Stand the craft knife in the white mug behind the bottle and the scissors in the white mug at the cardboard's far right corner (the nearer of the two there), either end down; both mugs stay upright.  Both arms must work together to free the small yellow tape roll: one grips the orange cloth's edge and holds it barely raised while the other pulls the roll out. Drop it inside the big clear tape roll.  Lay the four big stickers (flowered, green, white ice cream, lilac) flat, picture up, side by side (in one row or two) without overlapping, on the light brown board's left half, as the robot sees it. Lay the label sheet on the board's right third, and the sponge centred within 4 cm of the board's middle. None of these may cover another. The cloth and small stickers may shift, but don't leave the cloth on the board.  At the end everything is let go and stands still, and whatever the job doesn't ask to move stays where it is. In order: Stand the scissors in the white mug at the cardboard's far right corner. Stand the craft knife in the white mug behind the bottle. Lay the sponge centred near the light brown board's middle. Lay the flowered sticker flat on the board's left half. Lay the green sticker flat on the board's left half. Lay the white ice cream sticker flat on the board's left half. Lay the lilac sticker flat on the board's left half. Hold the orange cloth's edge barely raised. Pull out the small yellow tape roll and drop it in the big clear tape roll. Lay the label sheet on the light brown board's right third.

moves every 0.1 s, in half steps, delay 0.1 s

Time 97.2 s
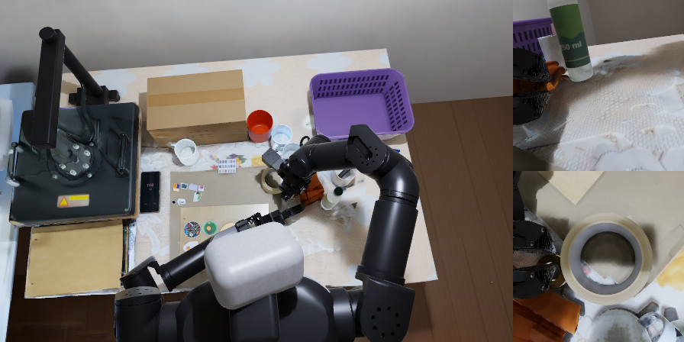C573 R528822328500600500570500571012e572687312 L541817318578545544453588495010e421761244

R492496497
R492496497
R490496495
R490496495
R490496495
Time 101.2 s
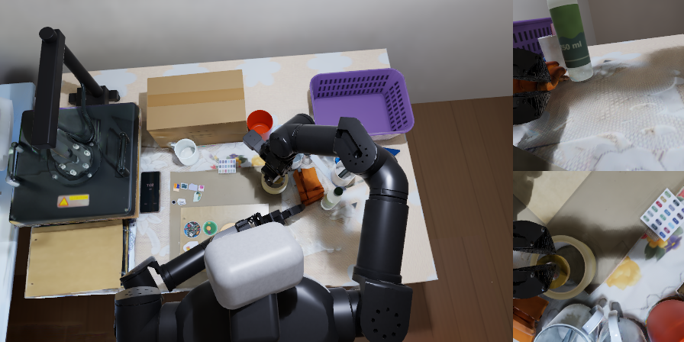C573 R513810339500600500570500571012e563686314 L541817318578545544453588495010e421761244

R496524504e500532502
R500524504e504534500
R496516498498502502514
R498504498498500500509
R498500500500500500506
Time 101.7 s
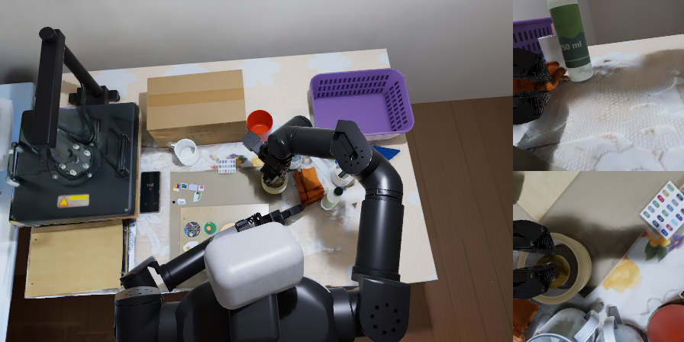C573 R513813339500600500570500571019e562690314 L541817318578545544453588495010e421761244

hold
hold
hold
R500476500
R500452500
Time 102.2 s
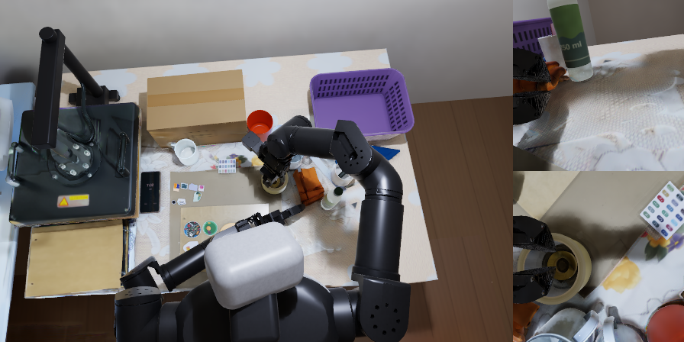C573 R513811339500600499571500571019e565687313 L541817318578545544453588495010e421761244

R522428506502500500540
R546420503502500500540
R562414503502500500532
R562412501502500500514
R560416500502500500505
